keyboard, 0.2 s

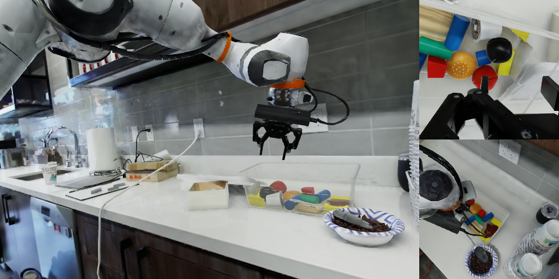R 186 113 756, -14 92 37, -92 -26 29, 66. Camera 279, -1 6 100, 100 10 0

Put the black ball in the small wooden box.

> a1
